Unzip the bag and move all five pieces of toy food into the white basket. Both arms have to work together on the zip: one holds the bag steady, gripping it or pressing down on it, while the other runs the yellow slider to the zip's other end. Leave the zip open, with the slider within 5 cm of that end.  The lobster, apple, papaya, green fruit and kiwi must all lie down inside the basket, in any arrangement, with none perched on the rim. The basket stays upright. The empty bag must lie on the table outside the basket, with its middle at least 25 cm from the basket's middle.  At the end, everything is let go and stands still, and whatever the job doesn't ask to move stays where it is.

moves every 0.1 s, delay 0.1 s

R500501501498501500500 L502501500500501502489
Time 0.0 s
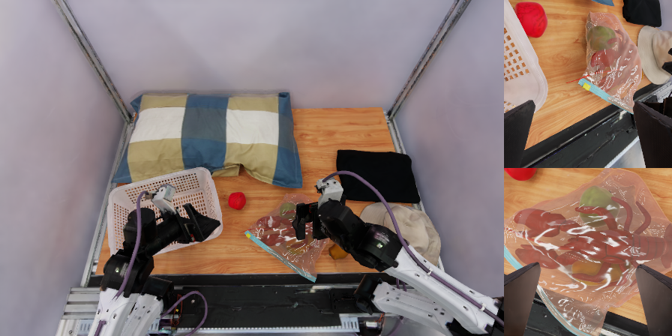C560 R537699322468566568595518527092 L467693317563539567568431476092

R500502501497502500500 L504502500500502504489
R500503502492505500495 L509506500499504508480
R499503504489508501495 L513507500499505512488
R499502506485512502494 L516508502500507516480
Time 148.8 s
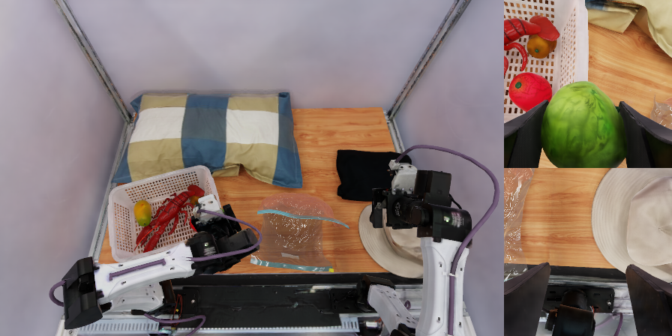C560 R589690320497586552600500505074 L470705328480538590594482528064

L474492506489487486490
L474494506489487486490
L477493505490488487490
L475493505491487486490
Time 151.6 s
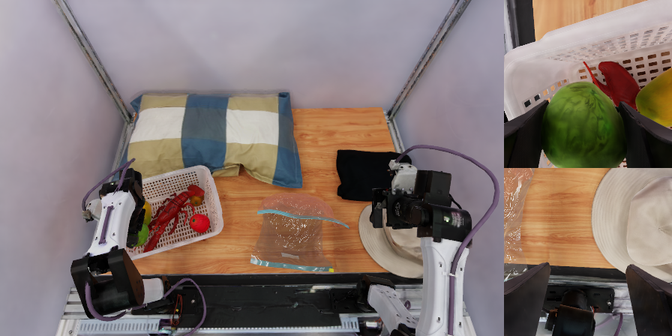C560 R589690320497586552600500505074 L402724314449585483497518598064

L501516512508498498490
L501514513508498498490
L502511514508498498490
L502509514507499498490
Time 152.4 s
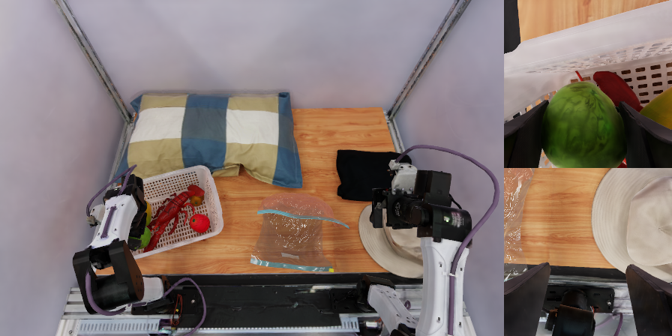C560 R589690320497586552600500505074 L401733314450585483495517598064

L504504510506499497490
L504501510506499497490
L504500510506499497522
L504499510506499497522
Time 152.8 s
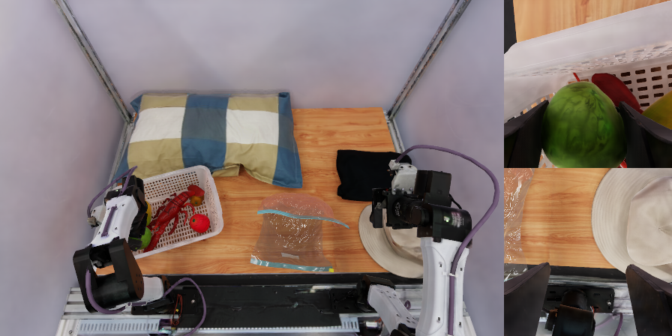C560 R589690320497586552600500505074 L401734314450585483495516599064

L504499510505499497520
L504499509505500498500
L502498507504500499500
L501497506503500499500
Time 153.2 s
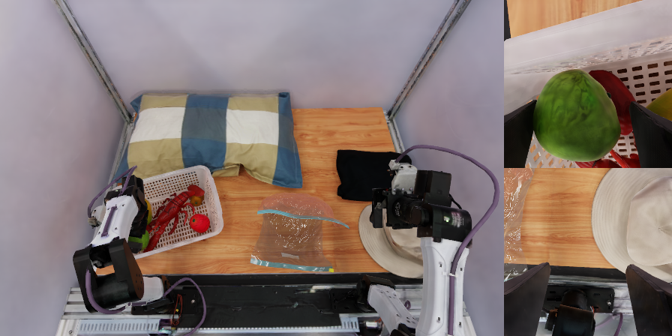C560 R589690320497586552600500505074 L402735315451586485495515599085

L501497505
L500497505
L499497505
L499496504
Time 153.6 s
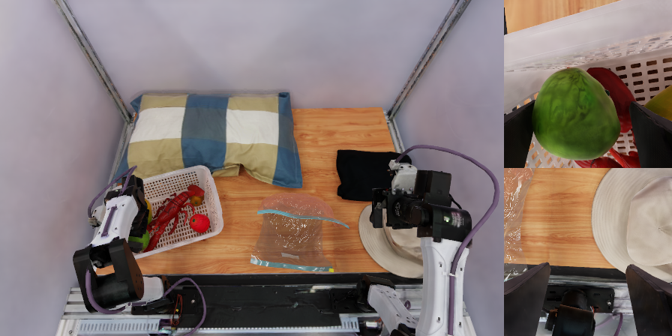C560 R589690320497586552600500505074 L402735315453587485495514599085

L499496504
L499496504
L499497504
L499497503
L499498502
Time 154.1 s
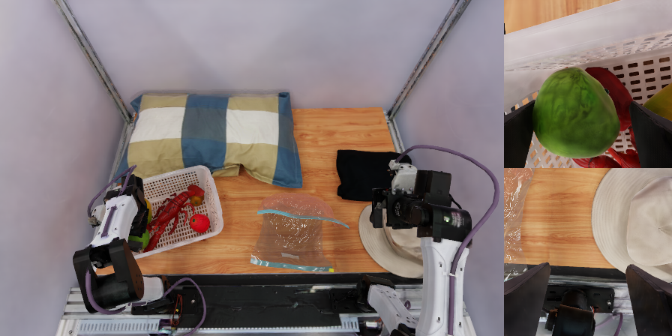C560 R589690320497586552600500505074 L402734316452587486495513599085

hold
hold
hold
hold
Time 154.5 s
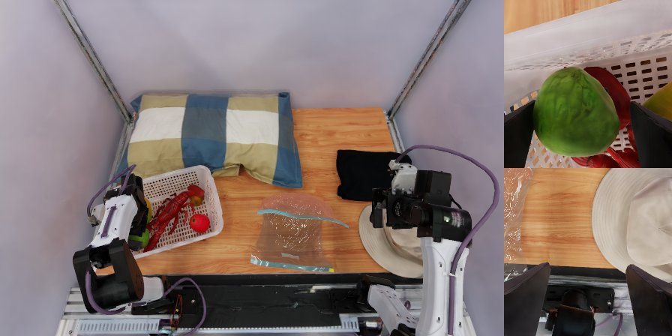C560 R589690320497586552600500505074 L402734316452587487495512599085

hold
L501497500
L502493500
L504482501
L507473500
L511462499500501501500
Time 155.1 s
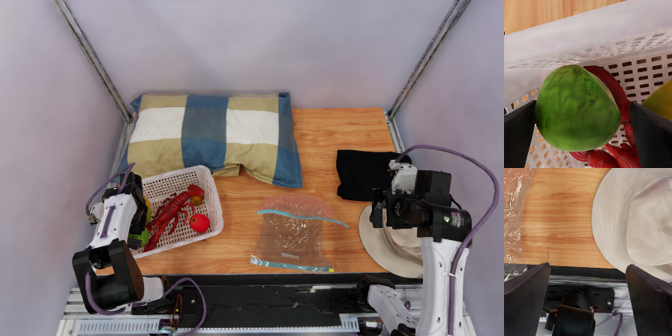C560 R589690320497586552600500505074 L402731318452587488495511599085

L515456496
L516456492497506500500
L516459488495509500500
L515468486494516501500
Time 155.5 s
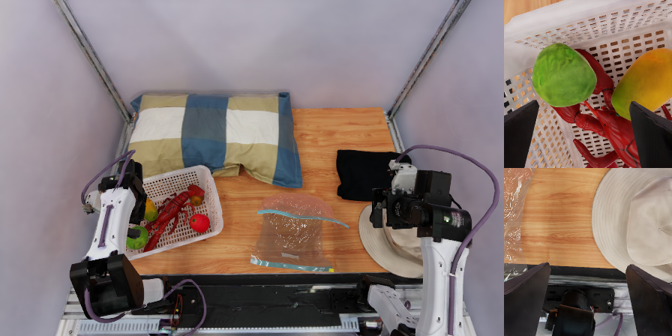C560 R589690320497586552600500505074 L405717323450587497498503600085

L514474487494521501500
L512479489495525502500
L509480492496527503500
L509480495497528503500
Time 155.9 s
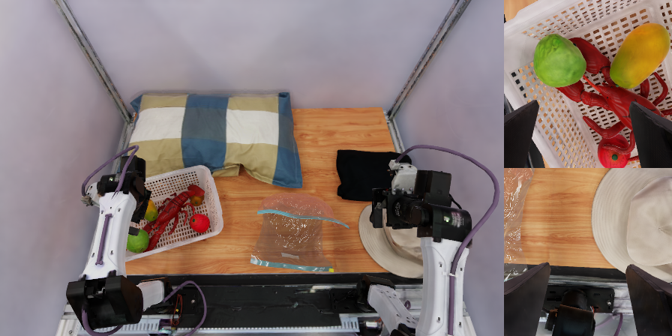C560 R589690320497586552600500505074 L409708322449586507515500599085

L509479497497529503500
L510480500498530503500
L511481501498530503500
L512481503499531503500
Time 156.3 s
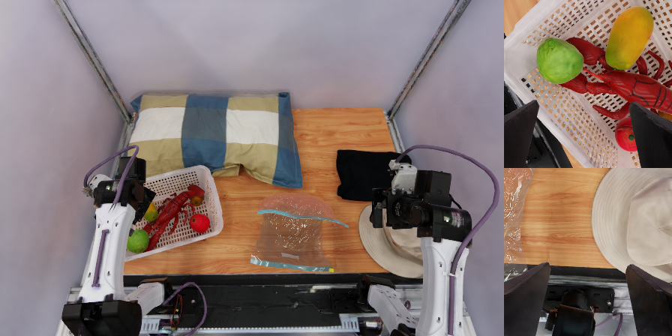C560 R589690320497586552600500505074 L411700322450584522539499592085

L512480506500531503500
L511482507501529503500
L511484507501527502500
L509489507500522502500
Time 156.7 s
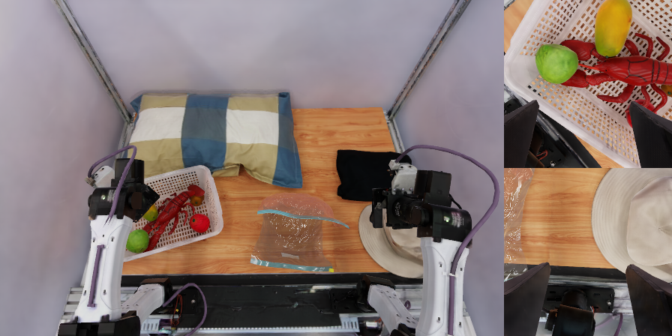C560 R589690320497586552600500505074 L414694323456582536562499579085

L508492507500517501500
L506497507500512501500
L505500506500508500500
L504500505500506500500
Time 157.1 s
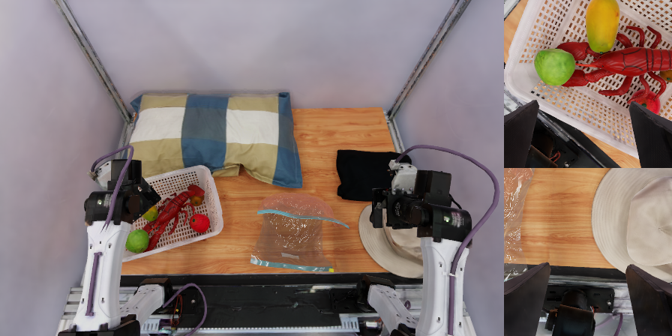C560 R589690320497586552600500505074 L415691323460582542571499570085

L503501505500505500500
L503501505500504500500
L503501505500504500500
L502501504
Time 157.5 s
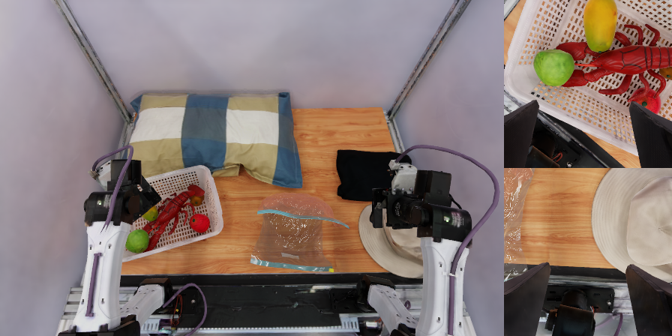C560 R589690320497586552600500505074 L415691324461582543573499568085

L502501503
L501502502
L501502501
hold
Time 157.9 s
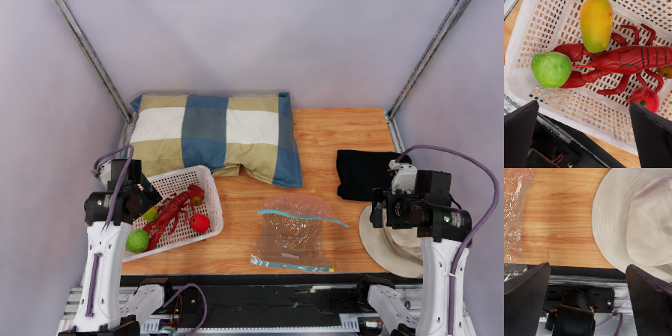C560 R589690320497586552600500505074 L416690325463581545575498566085

L500502500
L499502499
hold
hold
hold
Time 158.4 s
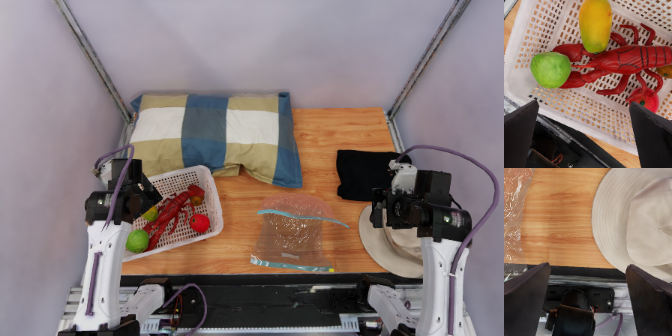C560 R589690320497586552600500505074 L416691325463582544575498566085

hold
hold
hold
hold
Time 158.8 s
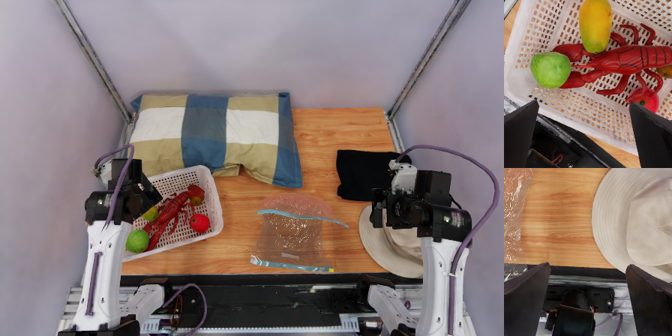C560 R589690320497586552600500505074 L416691325463582544575498566085

hold
hold
hold
hold
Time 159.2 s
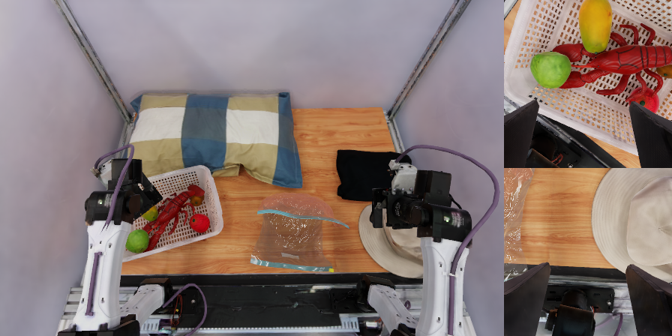C560 R589690320497586552600500505074 L416691325463582544575498566085

hold
hold
hold
hold
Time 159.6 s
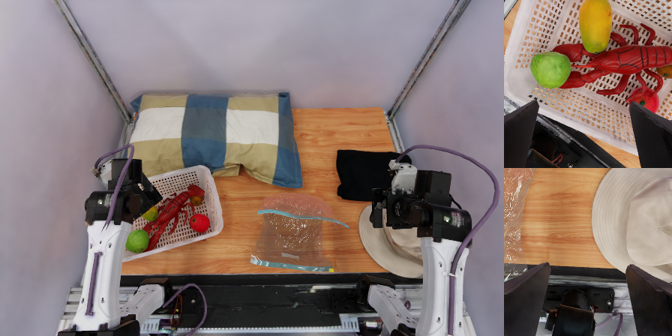C560 R589690320497586552600500505074 L416691325463582544575498566085

done
